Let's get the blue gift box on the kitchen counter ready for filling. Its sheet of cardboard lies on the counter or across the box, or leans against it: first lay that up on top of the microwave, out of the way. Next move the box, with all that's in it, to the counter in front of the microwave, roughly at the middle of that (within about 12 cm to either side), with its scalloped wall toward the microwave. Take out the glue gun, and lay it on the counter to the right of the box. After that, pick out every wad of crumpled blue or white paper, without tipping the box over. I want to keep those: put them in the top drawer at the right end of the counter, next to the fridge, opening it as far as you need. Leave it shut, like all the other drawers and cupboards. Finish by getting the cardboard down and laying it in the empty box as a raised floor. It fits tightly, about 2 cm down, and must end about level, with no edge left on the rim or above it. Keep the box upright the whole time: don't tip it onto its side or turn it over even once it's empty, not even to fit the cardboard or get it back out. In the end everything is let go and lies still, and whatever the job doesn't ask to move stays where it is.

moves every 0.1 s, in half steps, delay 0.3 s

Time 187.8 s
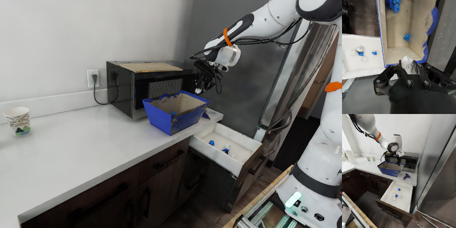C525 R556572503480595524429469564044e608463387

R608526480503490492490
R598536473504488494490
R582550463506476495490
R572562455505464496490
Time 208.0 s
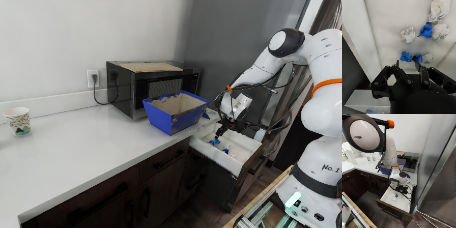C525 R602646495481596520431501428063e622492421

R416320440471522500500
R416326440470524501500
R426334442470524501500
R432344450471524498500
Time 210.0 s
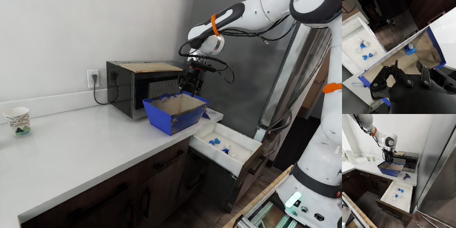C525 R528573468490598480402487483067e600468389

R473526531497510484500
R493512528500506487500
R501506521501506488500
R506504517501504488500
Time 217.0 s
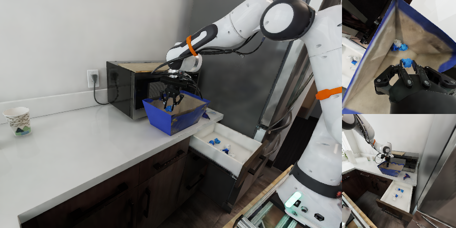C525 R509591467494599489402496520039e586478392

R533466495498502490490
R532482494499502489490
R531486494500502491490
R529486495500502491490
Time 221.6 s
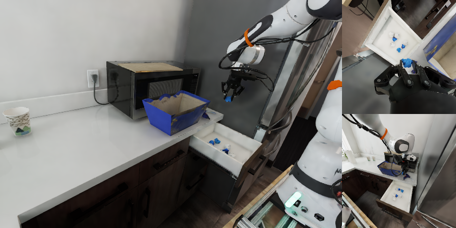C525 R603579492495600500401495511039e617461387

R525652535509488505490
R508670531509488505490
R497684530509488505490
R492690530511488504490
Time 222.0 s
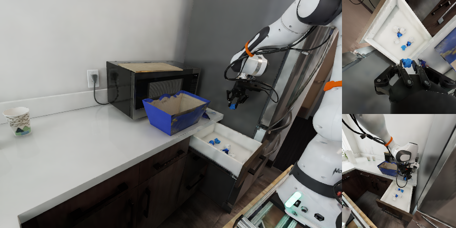C525 R611593495493600504401493507039e617465393

R492690530508490503490
R490688536506492504490
R489676543504494505490
R487668548504496505490
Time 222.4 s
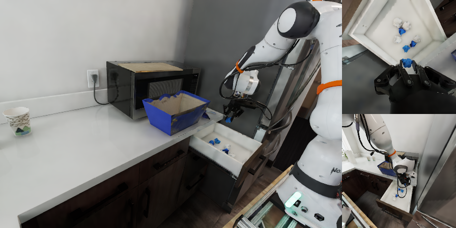C525 R611618496492599508400491501039e613475406

R487638548
R488610545
R490570540503500505515
R493540537503500505515
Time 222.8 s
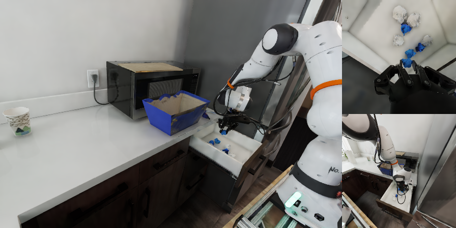C525 R610645497492599509400492498039e612491419

R495520531503500505515
R497512526503500505509
R497512521501502506500
R498514519
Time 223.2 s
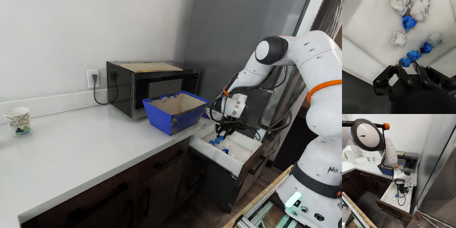C525 R609652500492599509400492498054e611499423

R498514514
R500512509
R497508504
R496504500
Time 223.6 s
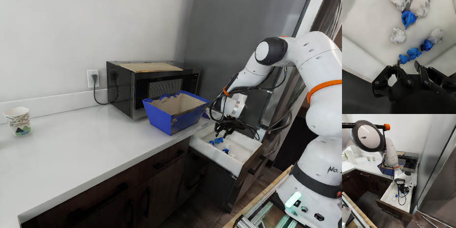C525 R609652502491599511400491499054e612500424

R495500498
R496496497
R498496496
R500496496
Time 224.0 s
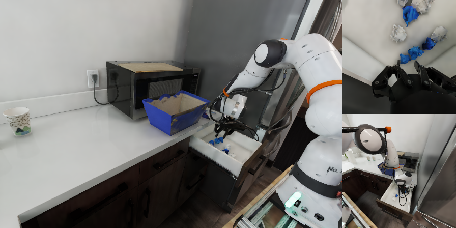C525 R609654503490599510401490499054e612502425

R502496495
R503496496
R503496496
R501496497
R501496497
R503496496
R503496496
R503496496
R503496496
R501496497
R500496496
R500496496
R500498496
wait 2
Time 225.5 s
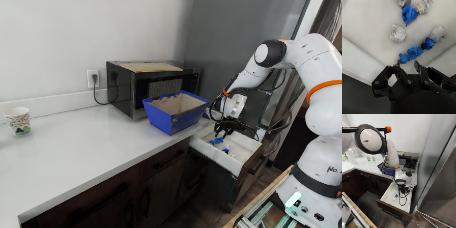C525 R609654503489599510401489499054e612502425

hold
hold
hold
R502472499
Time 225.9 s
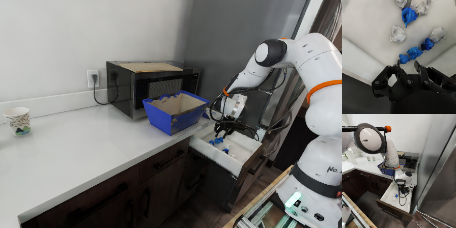C525 R609654502489599510401489499054e612500424

R505442496
R505394487
R502354477
R479336455496504500500
R457334432490508502500
R435342414487512502500
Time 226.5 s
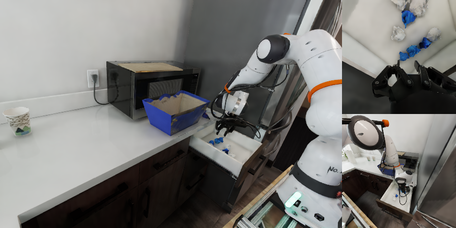C525 R609646503489599510401490498054e612495421

R425350407487514502500
R424356405487516502500
R427356406487516502500
R429358412487516502500
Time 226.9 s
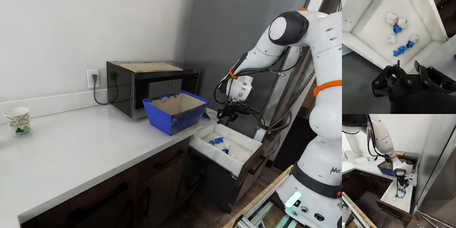C525 R601619494487599506401487502054e611476406

R429360416487516502500
R425370425487516502500
R420382429489516501500
R414400439489518501500
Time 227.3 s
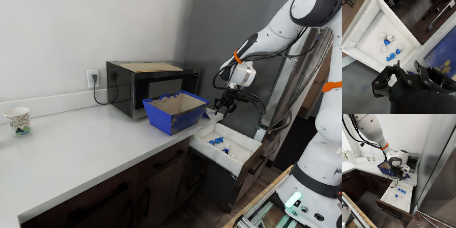C525 R589601483485599500401485508054e612465391

R408414446490518498500
R397432456489520496500
R390444464491522495500
R380460475493530490500
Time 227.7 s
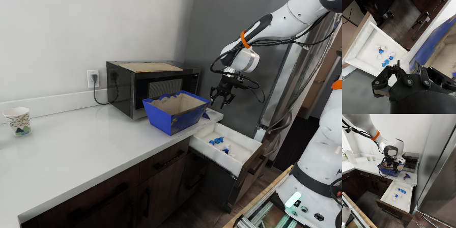C525 R575583471481598494403483516054e617458378

R373470485496536486500
R366486493496542482500
R358498499498544481500
R349518508498544481500
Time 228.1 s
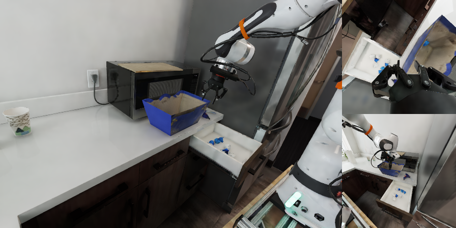C525 R555574461481598490406484530054e617456373

R340534516498544481500
R336550522498544481500
R332558529498542481500
R359556534499536483500
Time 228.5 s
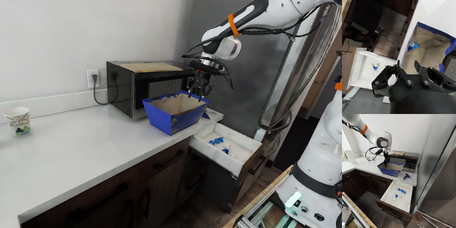C525 R534572455485598491413491549054e610458375

R384548535498528486500
R427534537499520489500
R457520536501512493500
R476510533504508494500
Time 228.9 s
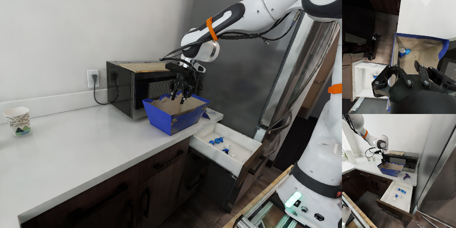C525 R516578454488599490422497562054e599464380

R482506528504506494500
R485506525502506495500
R487508524503504496500
R488508521
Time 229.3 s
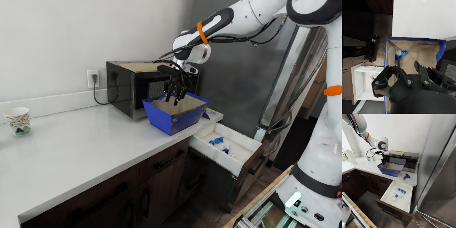C525 R510581456490599490425499566054e593468383

R491508518
R494504512
R498500505
hold
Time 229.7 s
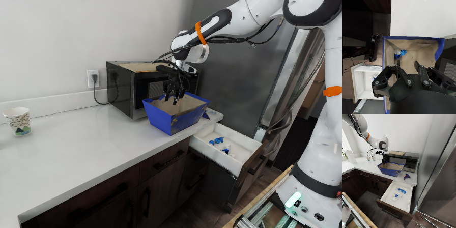C525 R509581458491599491426500567054e592469384

R500496496
R501496493
R502496495
R502496495
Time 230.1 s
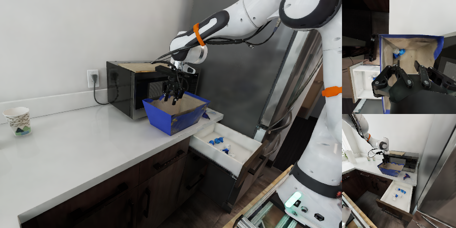C525 R508582459492599492426500567054e591470385

R503496496
R503496496
R503496496
R503496496
R503498496
R505498496
R505500496
R505500497
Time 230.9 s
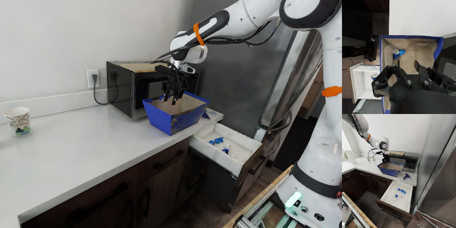C525 R508582459492599491426500567054e591470385

R504502498
R504502498
hold
hold
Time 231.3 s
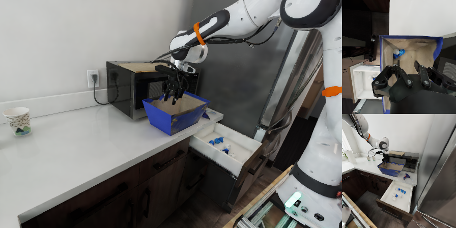C525 R508581459492599491426500567054e591470385

hold
hold
hold
R496526500502500499495
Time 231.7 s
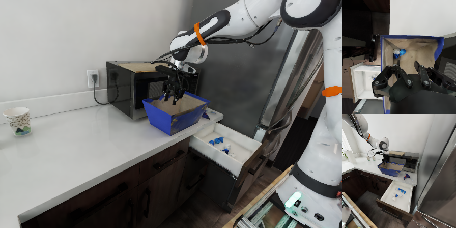C525 R509581459492599491426500567054e591470385

R491550500502500499495
R484596499502500499495
R475636503
R471662505
R467670505
R469642506
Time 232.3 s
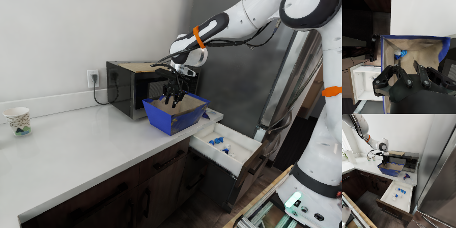C525 R509587457493599491426501567049e590471385

R471610509
R473576513
R472556516501498506500
R471550514501498506500
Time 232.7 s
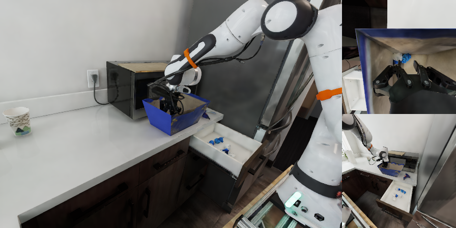C525 R508612455495599491426502567049e582479390

R472556511501498506500
R472556511501498506500
R472552511
R474552510
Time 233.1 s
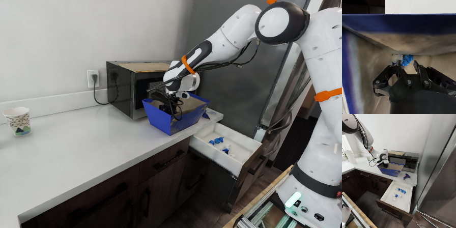C525 R508615455495599491426502567049e580482391

R474552510
R474552510500500504460
R474552510500500504460
R476552509500500504460
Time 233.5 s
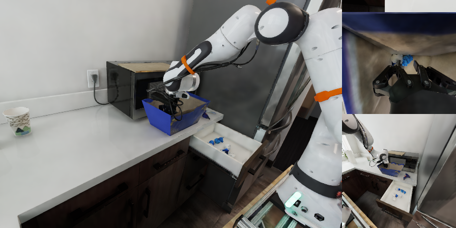C525 R507615455494599491426502567049e580482392

R477552507500500504464
R479554508500500504474
R482554504499498503479
R482554500499498503480
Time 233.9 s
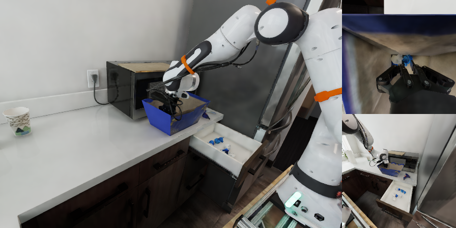C525 R507614456494599492426501567024e580482392

R482554500499498503481
R482554500499498503481
R482554500
R482554500
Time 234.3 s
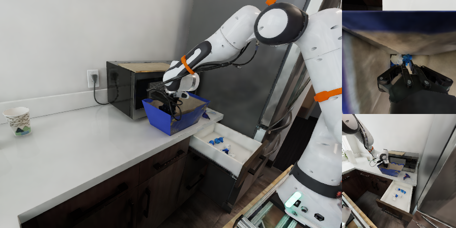C525 R506614457493599492426500567019e581481391

R482554500
R482554500
R485530501
R486504502
R490458507
R494412512
R500364513
R508330516
R513322518
R516326515
R512364512
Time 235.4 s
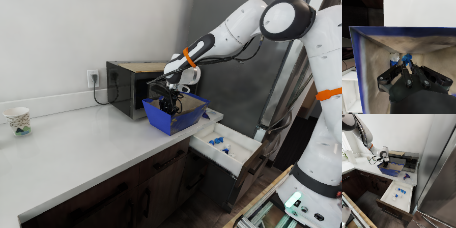C525 R506603458491599492426499567019e584478390

R509402509
R503450507
R498484505
R494502507
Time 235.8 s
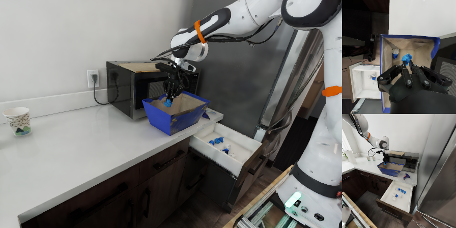C525 R508575460490599492425498566019e592469384

R494506507
R491506509
R491506509
R490504507
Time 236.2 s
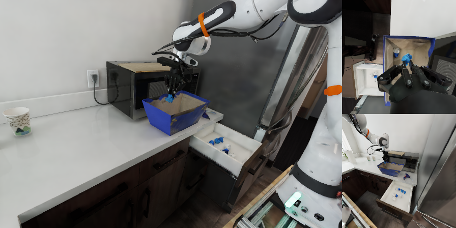C525 R509572460491599491425499566019e594467383

R494502505
hold
hold
hold
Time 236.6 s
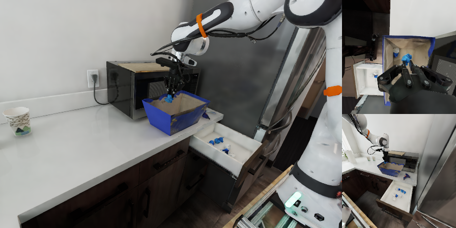C525 R508573461492599492426500567019e592468383

hold
hold
hold
hold
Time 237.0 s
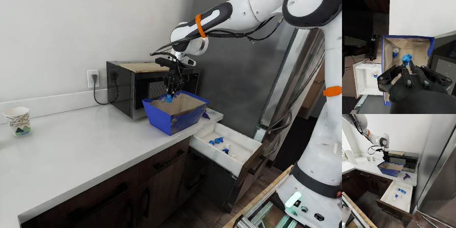C525 R508573461492599492426500567019e592469384

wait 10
R507522506
R510546513
R516582525
R519610540
R517630550
R514640553
R509632551503498505490
R504620547503498505490
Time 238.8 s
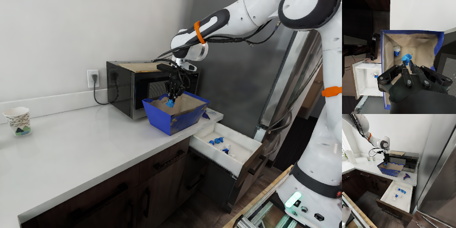C525 R512584463494599491426502568018e590472387

R496596537503496505490
R488576530502496508490
R481562525502496508490
R479554521502498508490
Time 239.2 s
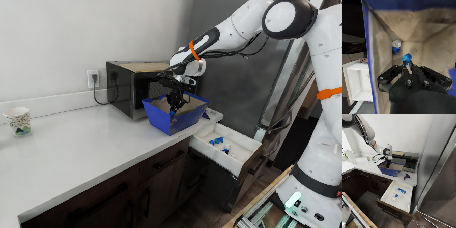C525 R516601468495599491427503568018e586478392

R479540521503498507490
R478528519503498507490
R480518518503498507540
R480512518502498508540
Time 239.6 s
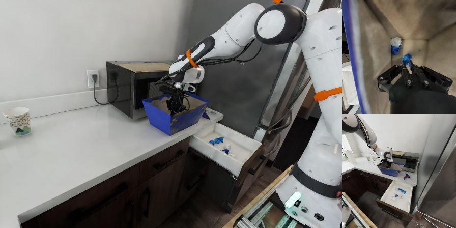C525 R517609468495599490426503567018e583482395

R483510519502498508540
R483512519502498508538
R488512517503498505529
R492512511502498504520
